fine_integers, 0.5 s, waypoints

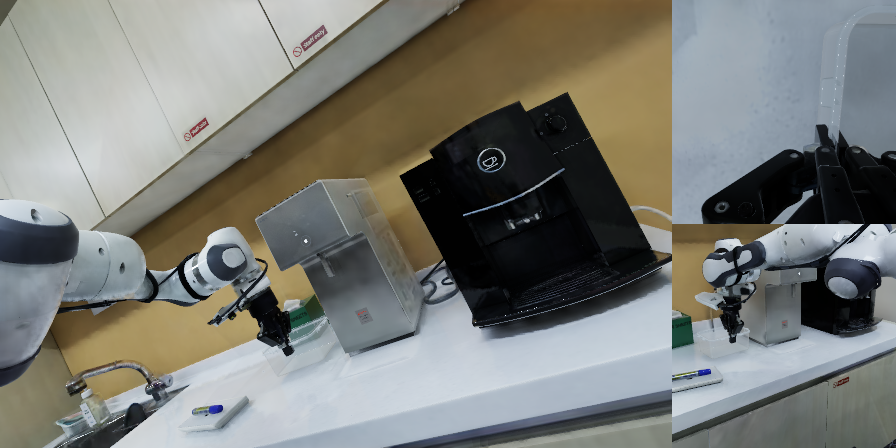R 728 238 68, 5 -2 -100, 100 0 5, 5. Camera 35 -305 273, 93 36 3, 34 -83 -45
72826,23794,6827,21853,21837,360,513

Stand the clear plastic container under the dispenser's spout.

57928,20038,8577,21856,21986,548,3
